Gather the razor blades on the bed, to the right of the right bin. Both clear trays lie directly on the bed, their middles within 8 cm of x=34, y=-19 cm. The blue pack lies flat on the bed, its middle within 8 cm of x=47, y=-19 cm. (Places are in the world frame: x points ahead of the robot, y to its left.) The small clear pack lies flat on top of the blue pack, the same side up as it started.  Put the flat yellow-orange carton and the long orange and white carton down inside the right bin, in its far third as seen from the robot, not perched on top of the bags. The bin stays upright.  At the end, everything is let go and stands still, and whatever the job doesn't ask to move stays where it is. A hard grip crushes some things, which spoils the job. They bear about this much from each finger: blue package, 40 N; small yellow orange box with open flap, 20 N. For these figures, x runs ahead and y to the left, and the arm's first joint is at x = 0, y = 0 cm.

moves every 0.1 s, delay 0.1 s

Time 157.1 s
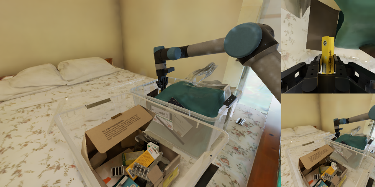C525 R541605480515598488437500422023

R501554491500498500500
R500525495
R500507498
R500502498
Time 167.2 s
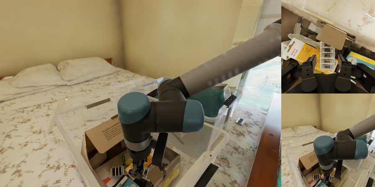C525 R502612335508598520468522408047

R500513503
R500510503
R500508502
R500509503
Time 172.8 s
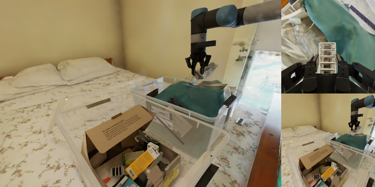C525 R584555437510599489401509494035

R599506527496535503490
R593507518496533503490
R586507509497531504490
R578508502498528504490
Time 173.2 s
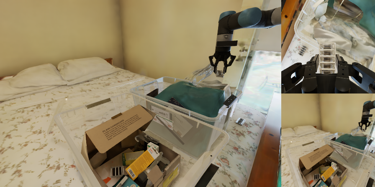C525 R616556447501599483405506531035

R569508497498526503490
R558508495498523502490
R548507493498520502490
R537507492499516502490
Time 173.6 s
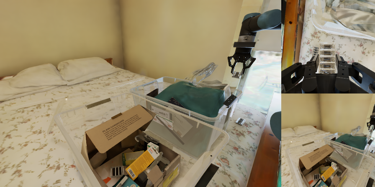C525 R642558447491598483421503561035

R527506493499512502490
R516504496499507501490
R507503498499503501490
R502502498
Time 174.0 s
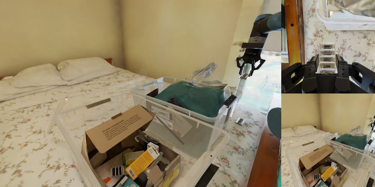C525 R653560446486598484432502573035

R500502498
R500502499
R500502499
R500502499
R500502499
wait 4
R501506503
R502520509
R503540517
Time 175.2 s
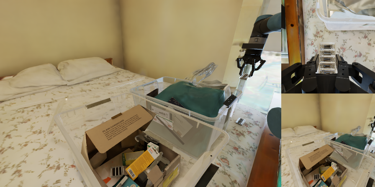C525 R654562446486598484432502574035

R503561522
R502577523
R501588519
R499592512
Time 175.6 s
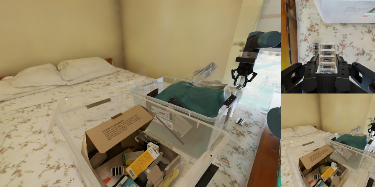C525 R655584453485598484432502573035

R497593504
R495587496
R495578489
R495564486
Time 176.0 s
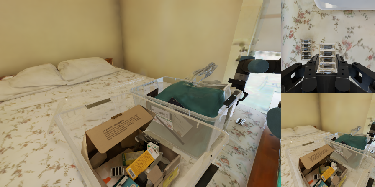C525 R654614455485598484432502573035

R495548486
R496529491
R497512496
R499503499
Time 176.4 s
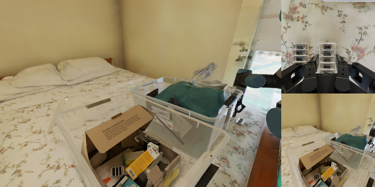C525 R653633450485598483432502573035

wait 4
R500501501
R500502501
R500503501
hold
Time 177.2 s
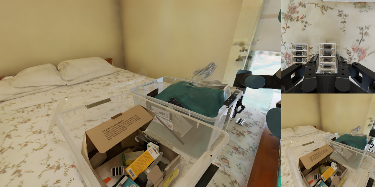C525 R652634450485598483432502573035

R500501500
R500502500
R500503500
R500502500
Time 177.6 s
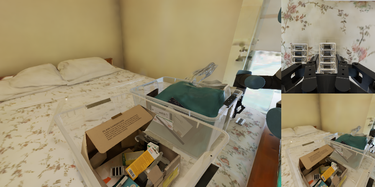C525 R652635450485598483432502573035

R500501500
R500502500
R500503500
R500500500
R500500500
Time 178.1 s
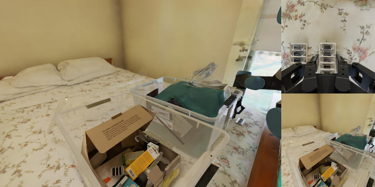C525 R653636450485598484432502573035

hold
hold
R500500500500500500514
R500500500500500500511
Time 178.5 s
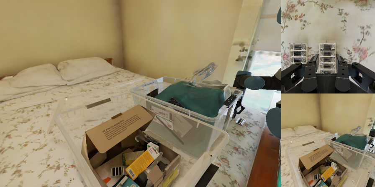C525 R653636450485598483432502573035

R500500500500500500511
R500500500500500500507
hold
hold
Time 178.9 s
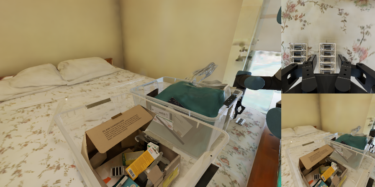C525 R653636450485598483432502573046

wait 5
R500485500
R500470500
R501450500502494499500
R501442499505488498500
R502436498506484498500
